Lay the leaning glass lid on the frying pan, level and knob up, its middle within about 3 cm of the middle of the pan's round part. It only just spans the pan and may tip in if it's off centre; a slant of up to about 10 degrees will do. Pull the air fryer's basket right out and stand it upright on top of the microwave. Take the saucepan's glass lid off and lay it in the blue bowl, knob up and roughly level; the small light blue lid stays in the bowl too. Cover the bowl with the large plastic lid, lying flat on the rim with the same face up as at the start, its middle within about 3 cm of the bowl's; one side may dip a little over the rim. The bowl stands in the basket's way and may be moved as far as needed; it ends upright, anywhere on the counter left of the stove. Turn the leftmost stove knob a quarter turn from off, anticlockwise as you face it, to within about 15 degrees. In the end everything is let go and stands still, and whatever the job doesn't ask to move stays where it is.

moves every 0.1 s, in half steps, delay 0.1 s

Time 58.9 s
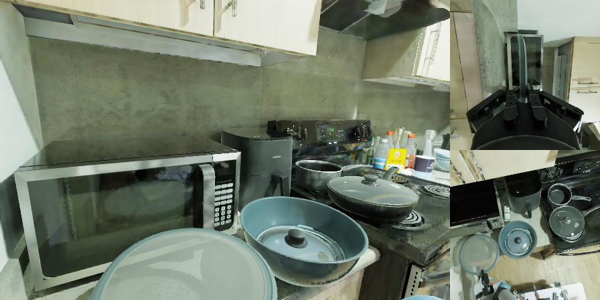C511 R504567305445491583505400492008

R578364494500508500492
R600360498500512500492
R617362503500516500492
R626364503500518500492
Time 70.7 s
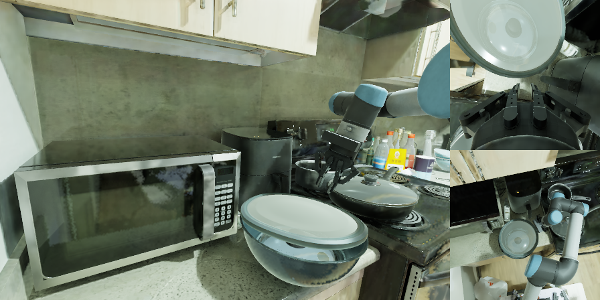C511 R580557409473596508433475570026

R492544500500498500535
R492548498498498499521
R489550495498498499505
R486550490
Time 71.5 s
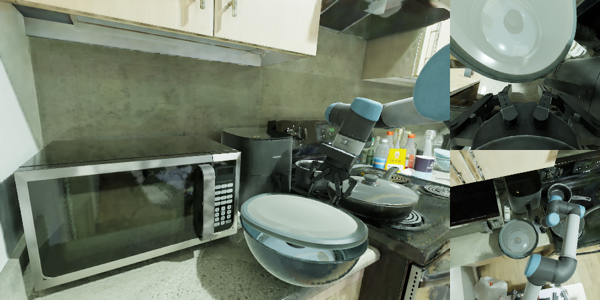C511 R578567409473596508433475570062

R481544485
R477534479
R474522472
R470514467
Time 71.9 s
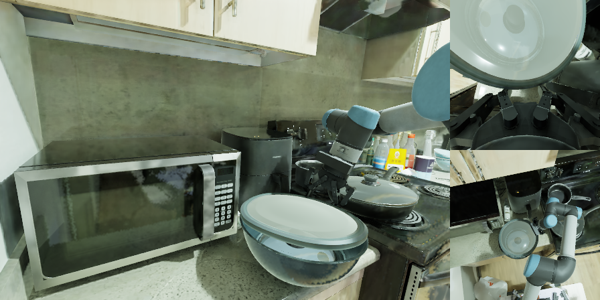C511 R575572407472596508433475569062

R467506462
R465502462
R463500459
R463498459
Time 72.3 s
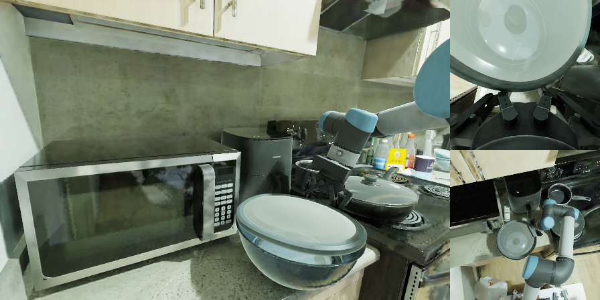C511 R572574404472596508432475569062

R467498462
R467498462
R467498462
R465496462
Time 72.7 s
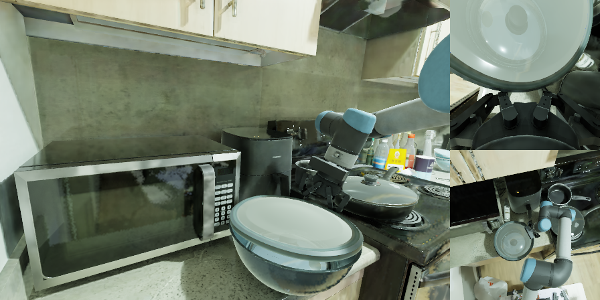C511 R568574399472596508432475569062

R465496460
R465496460
R463496459
R463498459
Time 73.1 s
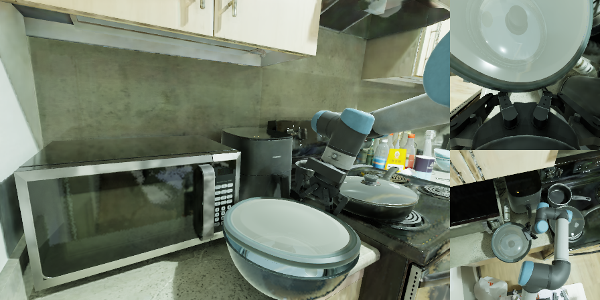C511 R564574395472596508432475569062

R469498463
R469498463
R469498463
R467498460
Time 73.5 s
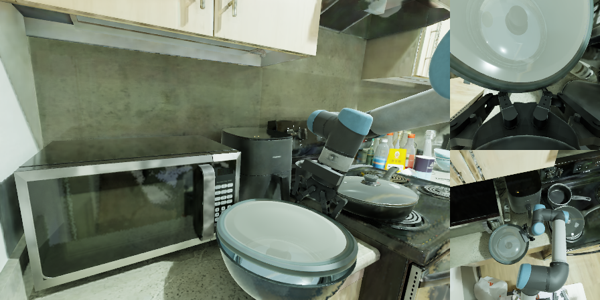C511 R561574391472596508432475569062

R465498460
R463498459
R464498457
R464496457
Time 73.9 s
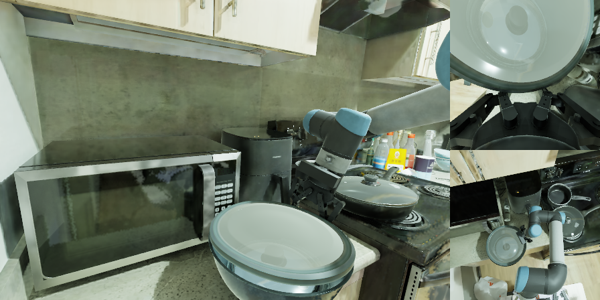C511 R557574387473596508432475569062

R469496463
R477496471
R485498479
R499478496
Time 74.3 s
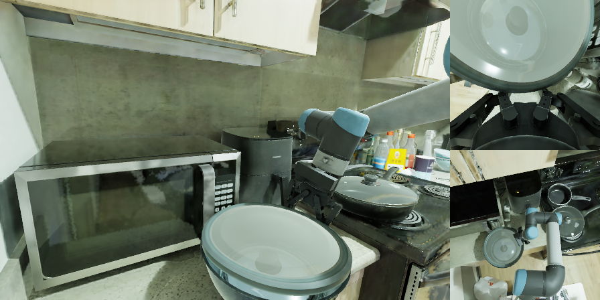C511 R553574383473596508432475569062

R513460512
R530430529
R542404543
R538418537
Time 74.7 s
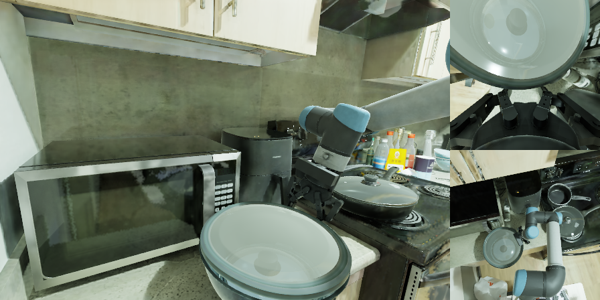C511 R554570384473596508432475569062

R528438528
R517460515
R508478508
R503486503
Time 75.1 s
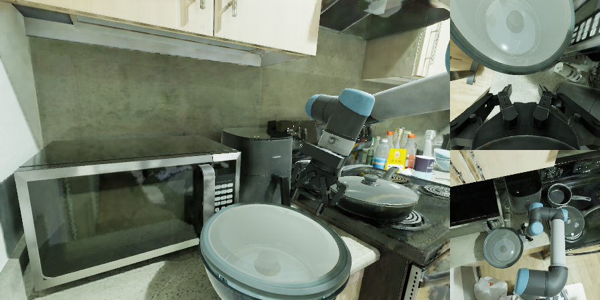C511 R558562388473596507432475569062

R502490501
R500494500
R500496500
hold
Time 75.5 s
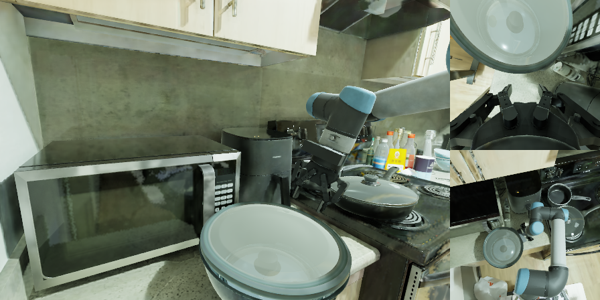C511 R558561388473596508432475569062

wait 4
R499502502502496501500
R499504510506490502500
R498506522514482502500
R498506537525472500500
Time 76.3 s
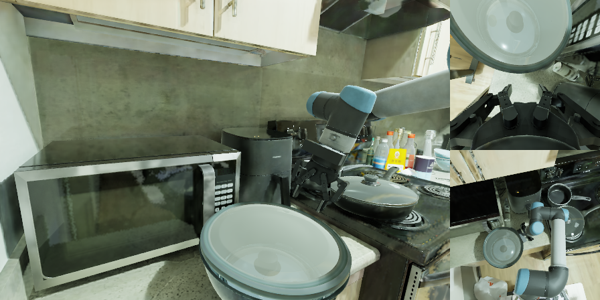C511 R558561389472596509431474568062

R500508552537460500500
R501508566548450498500
R502506577557440495500
R503502588565434491500
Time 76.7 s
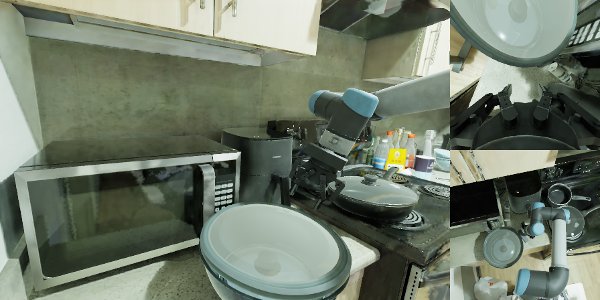C511 R558561394470594517422465552062

R503496596570430486500
R505490603576426481500
R505486605579426478500
R507480605580426472500
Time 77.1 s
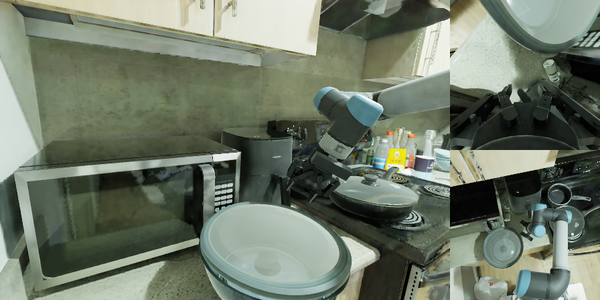C511 R558561406467588535410459517062

R508474602579430467500
R509470596578434465500
R511468588574440464500
R510468579567448466500
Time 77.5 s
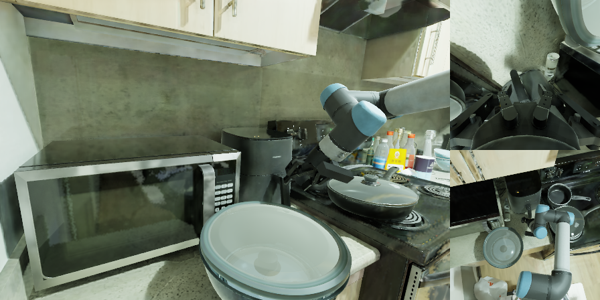C511 R559558418464577552407472477062

R511470567558456468500
R508474554547466473500
R507482537534476480500
R504488524520486487500
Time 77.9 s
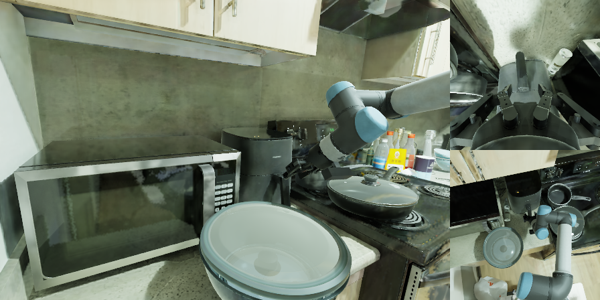C511 R560554427462567563411493454062

R503494511512492493500
R503498505505496495500
hold
hold
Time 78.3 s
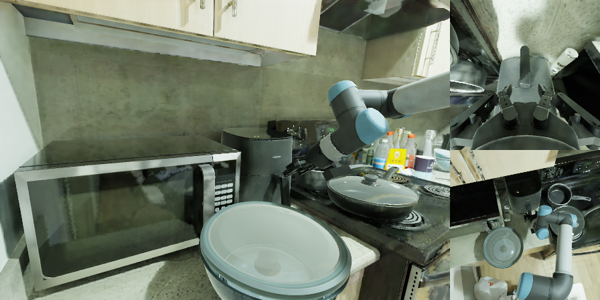C511 R560553429461564566414500450062

hold
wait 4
R497504503501500502500
R492514514507500506500
R485526531514502510500
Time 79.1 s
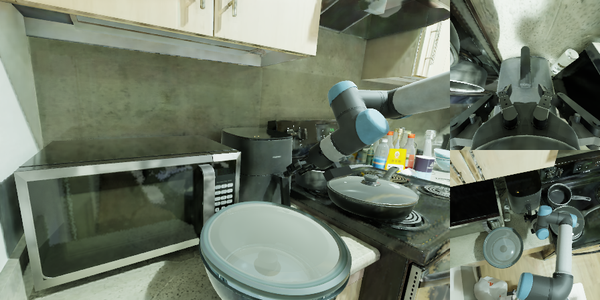C511 R560553429462564566414501450062

R477538546523502514500
R470550556530502519500
R465556561535500522500
R462556558537498523500
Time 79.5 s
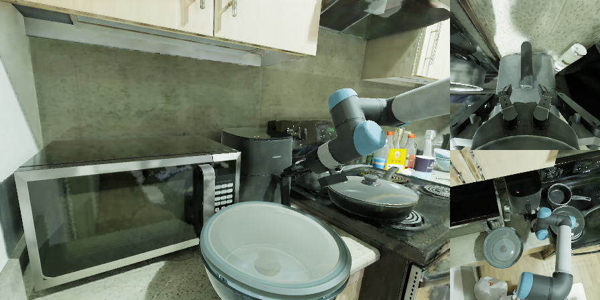C511 R559556434459556572413500451062

R462552550537498523500
R465544538534496520500
R472534526525496515500
R479524515516498510500
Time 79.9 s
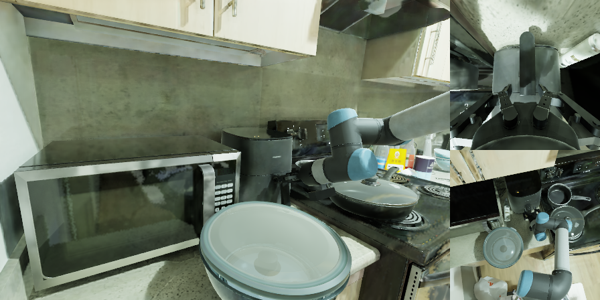C511 R555562441455540579413500450062

R485518508509498506500
R491512504
R494510500
R494508500
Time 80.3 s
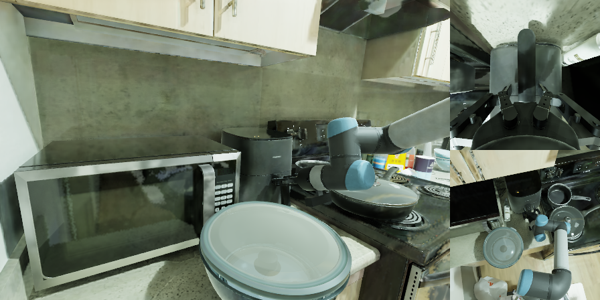C511 R553564442453534581413500450062

R494508498
R496508499
R496506499
R498504499
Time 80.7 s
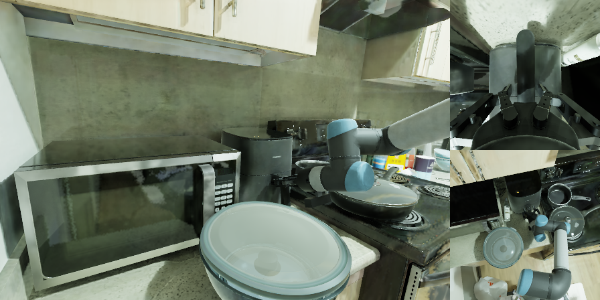C511 R553564442453534581414500450062

hold
hold
hold
hold
R500498500500500500460
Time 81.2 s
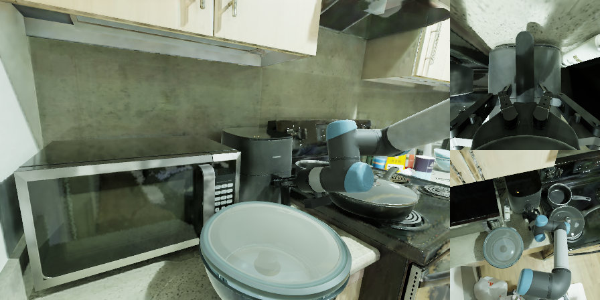C511 R553565442452534581414500449062

R500498500500500500460
R500498500500500500460
hold
R500498500500500500460
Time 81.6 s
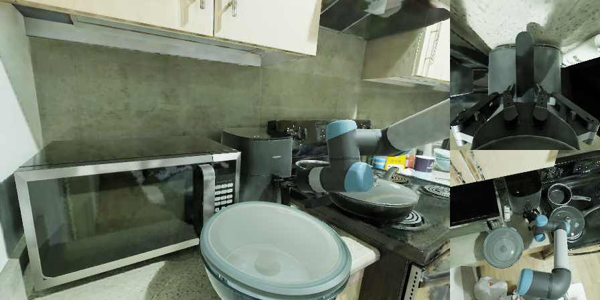C511 R553565442452535581414500449039

R500496500502500501469
R499498502502500501469
R499498502502500501469
R499498502
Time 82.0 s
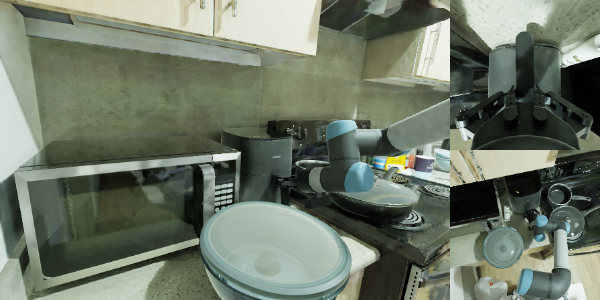C511 R553565442452534581414500449032

R500496500
R500496500
hold
R506496491504500501490
R512496480505500503490
R519496470509500505490
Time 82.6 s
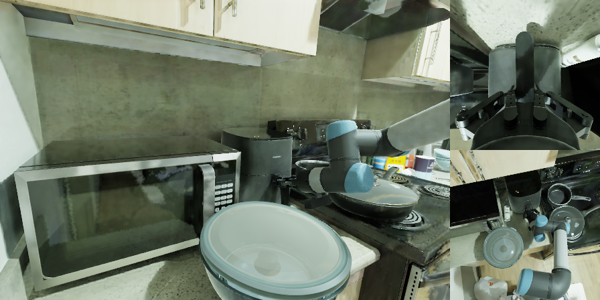C511 R553565442452534581414500449032

R523496463511500505490
R525496459512500508490
R521496466511500505490
R522494465511500505490
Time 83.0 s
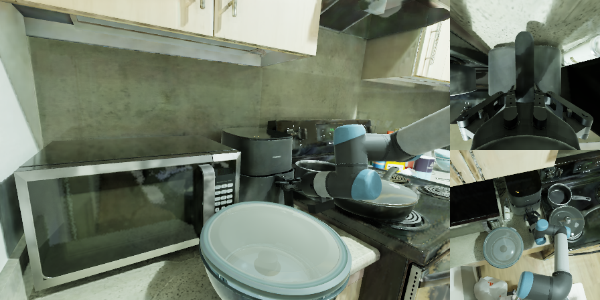C511 R555565438451530582414500449032

R522494465511500505490
R525494461511500507490
R525494459511500507490
R527492460512500508490
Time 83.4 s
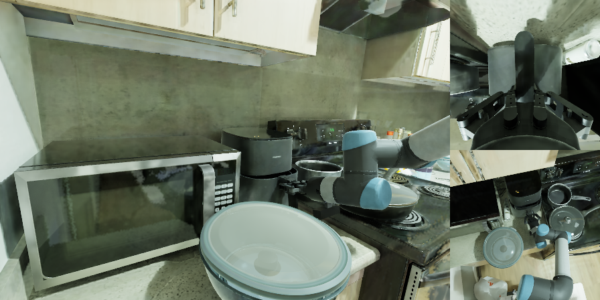C511 R557565433451525583414500449032

R528492458512502508490
R528492458512502508490
R525492461512502508490
R525492461512500508490
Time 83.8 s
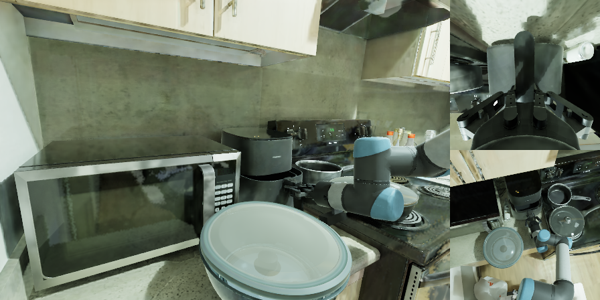C511 R560565428450520584414500449032

R525492461512500508490
R525490459514500508490
R526490457514500508490
R526490457514500508490
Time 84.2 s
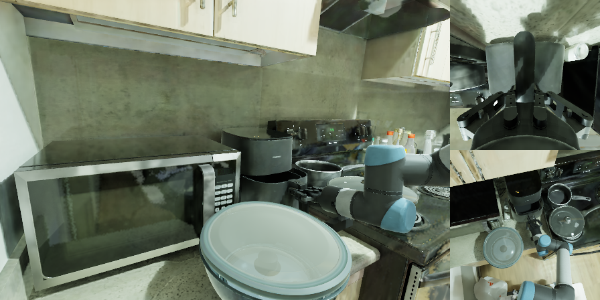C511 R563565423450515585414499449032

R526490457515500506490
R526490457515500506490
R524490459513500506490
R524490459513500506490
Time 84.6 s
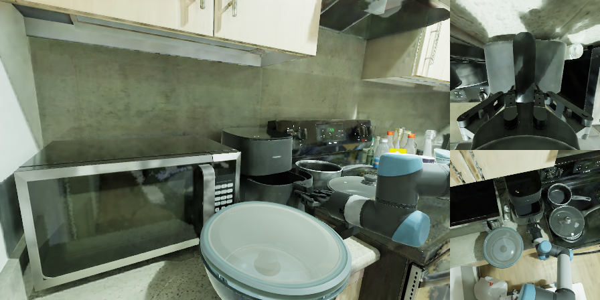C511 R566565418449509586414500449032

R524490459512500508490
R524492459512502508490
R524492459514502508490
R524492459514502508490
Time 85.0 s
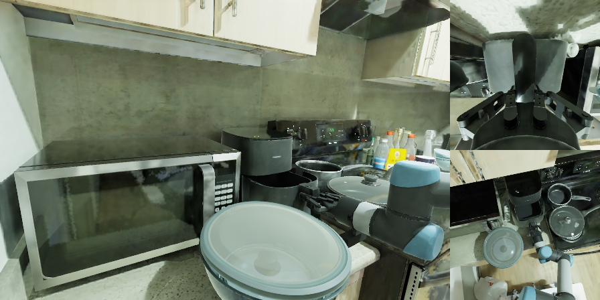C511 R568565413449503586414499449032

R524490457514500508490
R526490457515500506490
R524490459513500506490
R524490459513500506490
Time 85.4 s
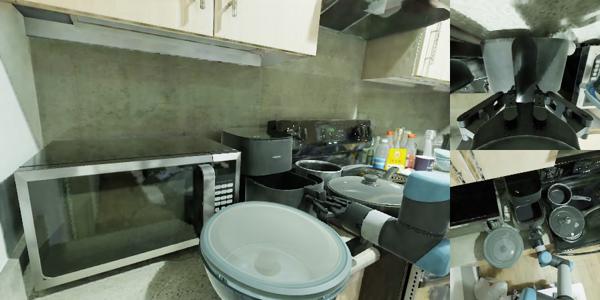C511 R571565407449497586414499449032

R524492459513500506490
R525492459513500506490
R525492459513500506490
R525492459513500506490
